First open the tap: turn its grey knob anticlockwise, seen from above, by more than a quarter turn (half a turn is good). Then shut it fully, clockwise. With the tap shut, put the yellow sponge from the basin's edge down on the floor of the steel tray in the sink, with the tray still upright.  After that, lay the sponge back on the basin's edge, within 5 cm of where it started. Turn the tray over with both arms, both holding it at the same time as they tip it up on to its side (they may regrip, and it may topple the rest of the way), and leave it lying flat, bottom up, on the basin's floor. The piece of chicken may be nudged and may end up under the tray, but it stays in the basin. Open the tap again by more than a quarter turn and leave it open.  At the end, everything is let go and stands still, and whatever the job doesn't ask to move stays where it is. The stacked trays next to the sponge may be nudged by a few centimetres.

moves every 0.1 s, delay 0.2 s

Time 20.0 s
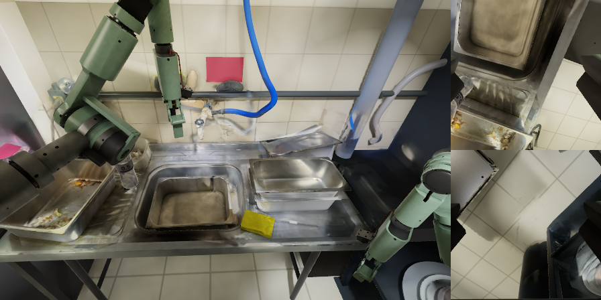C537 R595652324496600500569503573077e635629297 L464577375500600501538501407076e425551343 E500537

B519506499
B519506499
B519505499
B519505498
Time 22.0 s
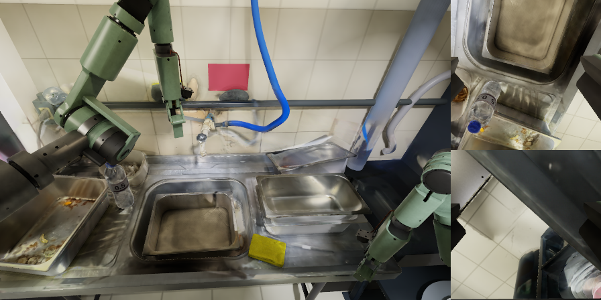C536 R599655321496600500571503570077e638632293 L470580377500600501535501406076e430554345 E500537

hold
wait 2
L503500501e502498499
L509500506e506493498
L517500511499500499500e511487496
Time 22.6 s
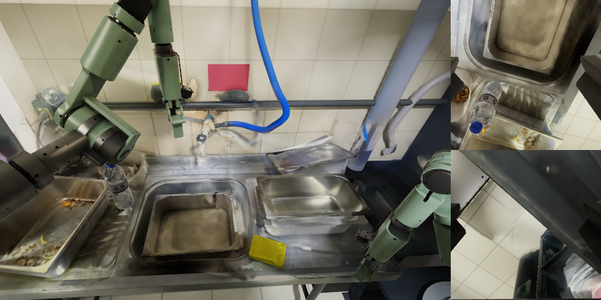C536 R599655320496600500571503570077e638632293 L470580376500600501535500406076e431553345 E500537

L522501516e514482494
L523502519499500499500e516478493
L521503520e518477491
L516504520501500501500e517478491
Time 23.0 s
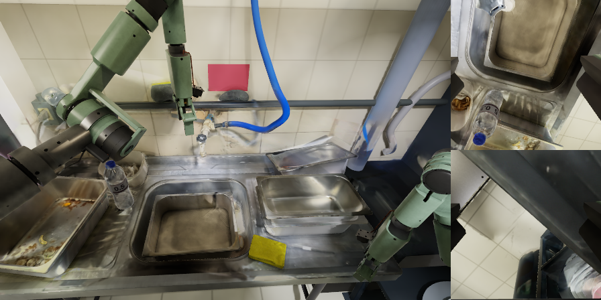C536 R599655320496600500571503570077e638632293 L478581383502600498534498406076e436547343 E500537

L511505517e514481491
L507504513501500501500e511487493
L503502508e506492496
L501500503e501498499
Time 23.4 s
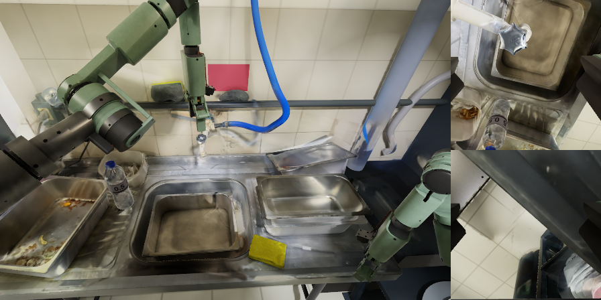C536 R599655320496600500571503570077e638632293 L484584390500600499534499406076e442539340 E500537

hold
hold
hold
hold
